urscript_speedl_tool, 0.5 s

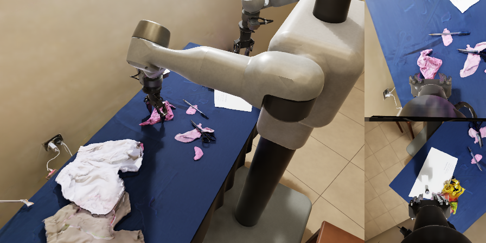R 289 832 1129, 1 100 1, -97 1 -24, 40. L -116 928 838, 0 100 0, 68 0 -73, 84. Camera 935, 0 75 66, 100 0 0

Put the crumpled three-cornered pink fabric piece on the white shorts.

speedl(in_tool([0.000, 0.000, 0.000, 0.00, 0.00, 0.00]), a=5) # right
rq_move(138) # right
speedl(in_tool([0.001, 0.000, -0.001, 0.00, -0.01, -0.01]), a=5) # left
rq_move(57) # left
